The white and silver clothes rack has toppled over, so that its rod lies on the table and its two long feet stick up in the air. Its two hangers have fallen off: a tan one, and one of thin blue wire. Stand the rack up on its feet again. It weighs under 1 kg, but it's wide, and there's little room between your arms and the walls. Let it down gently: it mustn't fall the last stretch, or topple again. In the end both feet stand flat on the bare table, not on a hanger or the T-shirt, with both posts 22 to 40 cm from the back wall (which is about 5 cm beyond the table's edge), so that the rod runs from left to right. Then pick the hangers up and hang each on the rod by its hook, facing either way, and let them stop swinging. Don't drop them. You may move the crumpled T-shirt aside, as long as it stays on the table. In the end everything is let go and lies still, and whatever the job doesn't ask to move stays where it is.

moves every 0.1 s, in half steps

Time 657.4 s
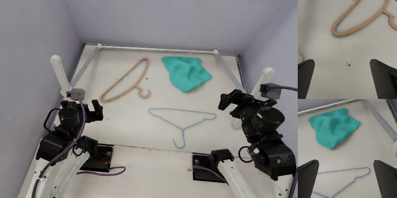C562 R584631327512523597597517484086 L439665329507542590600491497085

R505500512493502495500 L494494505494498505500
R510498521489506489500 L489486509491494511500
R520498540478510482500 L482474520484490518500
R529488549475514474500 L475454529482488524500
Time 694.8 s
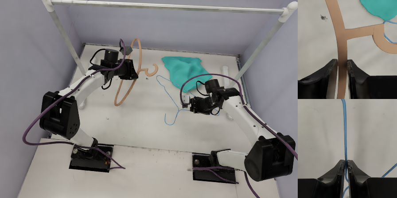C562 R563690333460591514510489599003 L488672378564556552577453457013

R466474542512556533498 L513430489503488453490
R464470542512554537498 L511426487503490453490
R462466542512552539498 L510426485503490453490
R462462542510552541498 L508424481501492454490
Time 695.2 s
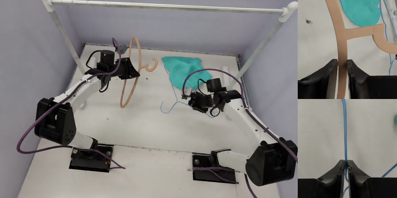C562 R558686338453584528535489593003 L490665376570545555569438463013

R460456544511550543498 L508424479501492454490
R458452545509548545498 L505424475501494454490
R458450543509546547498 L503426474499496454490
R458444541509544549498 L501426468499498454490
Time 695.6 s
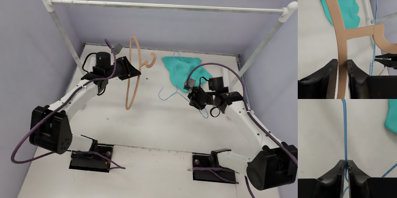C562 R553681343446574541556495583003 L491656372575533557557424469013

R458440539509542551498 L499424468499500454490
R458434539508538553498 L498426462499502454490
R456430537508536555498 L498424460499504454490
R455424535506534558498 L495426454497504456490
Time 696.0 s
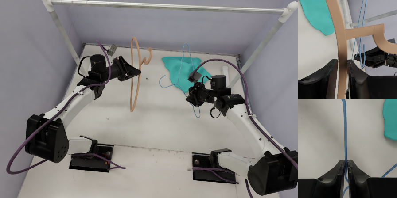C562 R548673347439561551569509572003 L492648367580520557541413473013

R455422533506532558498 L495428452497506456490
R457414531506530560498 L493428449498508458490
R459410527506526560498 L490432445498510458490
R458406521505522562498 L488432445496512458490
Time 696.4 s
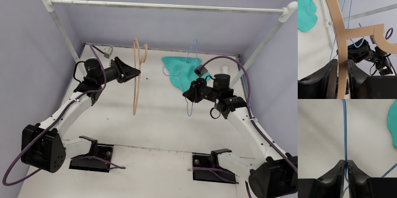C562 R543664350434546559574528561003 L491639360584507554522405478013

R460402518505520564498 L486430445496512460490
R461398512503516564498 L488416459496512464490
R463394508503514564498 L489406471497512470490
R464390504501510564498 L491402489500510478490
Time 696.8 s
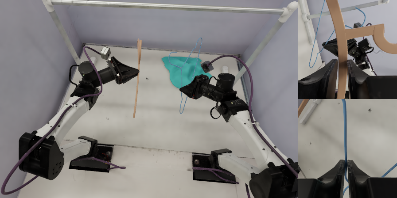C562 R539652350429529564568549554003 L490630355587497549506402483013

R468388497501508564498 L492394505504506483490
R469386491501504564498 L494392515507504489490
R472384485499502564498 L495412525503502494490
R476382478499498564498 L493430531
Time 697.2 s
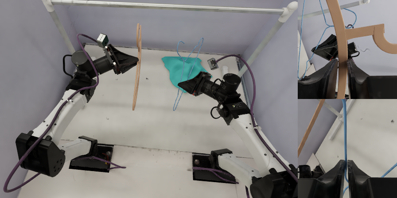C562 R536639349425512565553569549003 L491613357588489546499402479013

R477380472499496564498 L493436533
R483366474498492561498 L493436531
R488352477498490557498 L493434529
R495348490501492544498 L490446523
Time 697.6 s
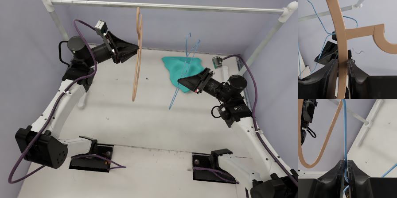C562 R533626345421497562532584545003 L491602361588489546498402479013

R500342502508496533498 L490460521
R505354512510498523498 L490472517
R512376521508502515498 L490480515
R517392528503504510498 L489480513
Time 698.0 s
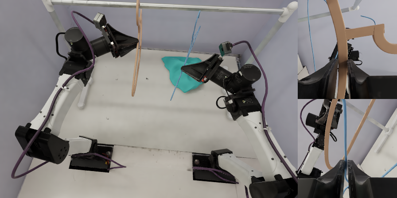C562 R533606346420487558521585548003 L491597362588490546498402481013

R517408530503504506498 L489484511
R525430550503504506498 L491486509
R531454567 L491492507
R529472561 L491494507
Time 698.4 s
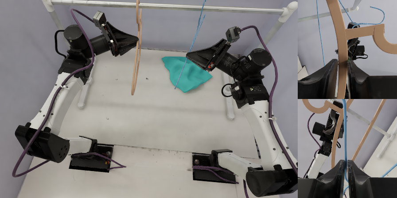C562 R537598353420487559521586547003 L491596363588490546499402482013

R529486561 L491494507
R527484549508502503498 L491494507
R527476543514502503498 L492494505
R522482538516504502498 L494494503
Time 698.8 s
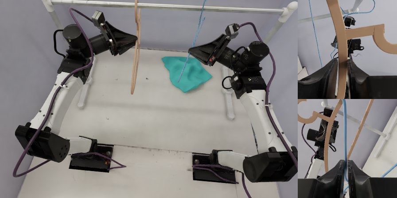C562 R541602362420490560520588542003 L490596364588490547499402482013

R517488526519504504498 L498496500
R512490519519504504498
R512496517516504502498
R512506519510506503498
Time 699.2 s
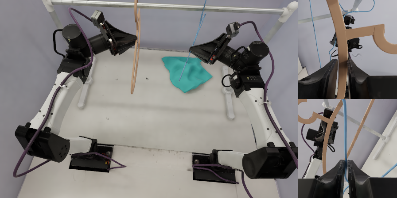C562 R541602363420487558520587546003 L490595364588490547499402481013

R512510519508506503498
R512512519508506503498
R512510517508506503498
R510510517508506503498
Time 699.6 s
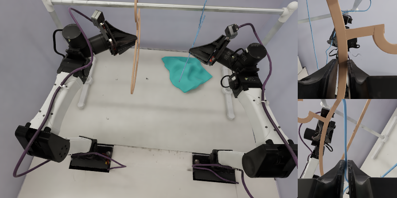C562 R542605364420487558520587546003 L490595364588490547499402481013

R510506515508506503498
R510500515508506503498
R510496515508506503498
R509494513508506503498
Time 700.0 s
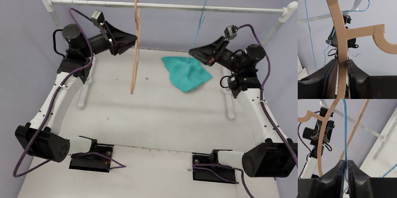C562 R542606364419487558519586547003 L490595364588490547499402481013

R509496513506508503498
R507496513506508503498
R507496513504508504498
R507494511504506502498
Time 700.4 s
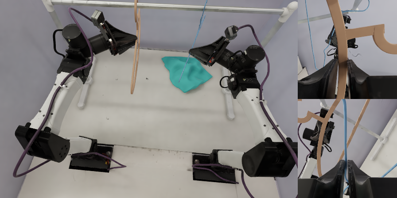C562 R542606365420485558519586548003 L490595364588490547499402481013

R505494510504506502498
R505496506
hold
hold
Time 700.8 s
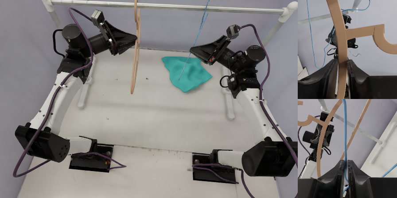C562 R543606366422484560520585549003 L490595364588490547499402481013

hold
hold
hold
R500510500 L502504516
R500520500 L501506532
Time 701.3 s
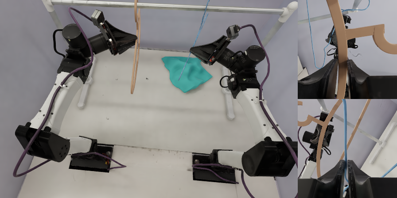C562 R543606366422484560520585549003 L490596364588490547499402481013

R500528502 L503512548
R500528502 L502514552
R500524502 L503516546
R502522504 L502512540
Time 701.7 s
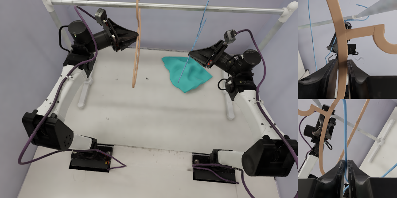C562 R543612366422485560520586547003 L490600373588491547500402483013

R502520504 L501510532
R502516504 L501508528
R502510502 L500502518
L499500514
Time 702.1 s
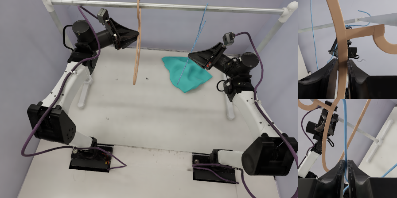C562 R544614367422484560520585548003 L491603378588491547500402482013

L501500510
L499502510
L501502508
L499508506
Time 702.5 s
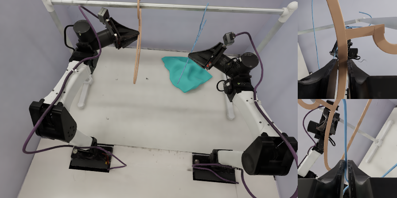C562 R544614367422484561520585549003 L491604380588490547499402480013

L498512504
L498512502
L500514502
L500518504494500501490
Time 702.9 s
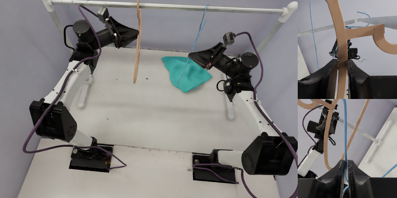C562 R544614367422484560520585549003 L491603380588488547499403477013

L500520504492500501490
L500522504492500501490
L500520504492500501490
L500520504492500501490
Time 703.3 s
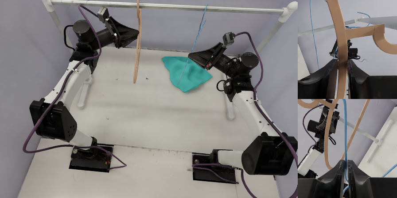C562 R544614367422484560520585549003 L491603380588488547499403478013

L500520502492500501490
L500516502492500501490
L500510502494500501490
hold
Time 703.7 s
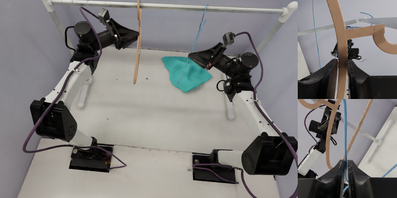C562 R544614367421484560520585549003 L491605380588490547499402480013

hold
hold
hold
hold
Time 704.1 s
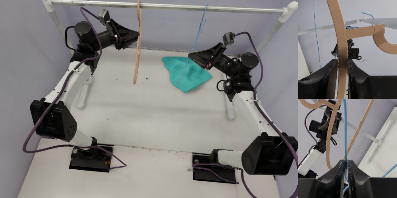C562 R544614367422484560520585549003 L491606380588491547500402481013

hold
hold
hold
hold
R500500500500500500540 L500496500500500498540
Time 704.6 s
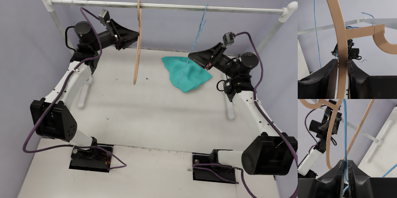C562 R544614367422484560520585549006 L491606381588491547500402481015

R500500500500500500540 L500496500500500498540
R500500500500500500540 L500498500502500498540
R500500500500500500530 L500498498502500500520
R500500500500500500526 L500498498502500500517
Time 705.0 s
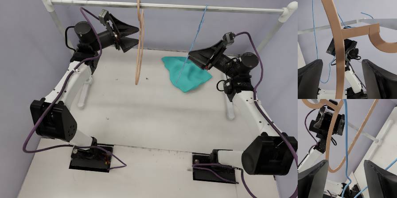C562 R544614367422484560520585549062 L491606380588491547499402482065

R500500500500500500515 L500498500502500500510
hold
hold
hold
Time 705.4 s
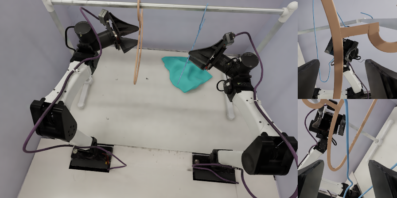C562 R544614367422484560520585549070 L491605380588490547499402481070

R517502490 L479502496
R536502480 L459502492
R554504458 L438506480
R558498436 L430506463
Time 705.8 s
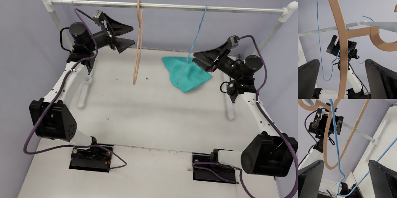C562 R551618366423486563521587545070 L484608382586491549500401483070

R535486434506494499500 L449496453
R518482428508492499512 L463486438506508499512
R509488433508490499512 L475486434508508499512
R509500437502492500509 L477496438504506500508
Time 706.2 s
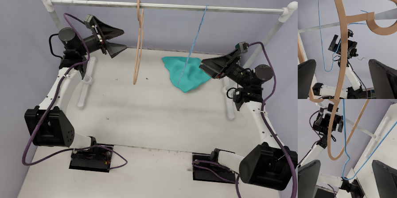C562 R556617357423484562520586547081 L476608376587490549499402482082

R512496444502494500500 L478498448
R505492455504494498500 L486496459
R502494462504496498505 L488498465502504500505
R500496466502496498505 L491498469500504500505
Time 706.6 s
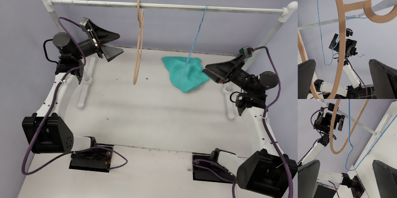C562 R558618352422484561520585548084 L474608372587490548499402481084

R501498470 L491500471
R503498472 L491498471
R503498472 L491498471
R503498472 L491498471
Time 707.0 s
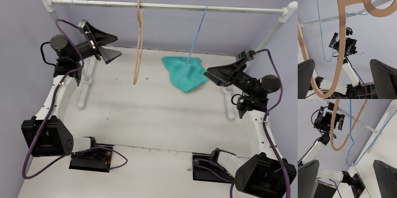C562 R559618349422484560520585548086 L472609369588490547499402481086

R499496476 L493498475
R498494482 L498498480
R497496488 L500498484
R497496490 L503498488
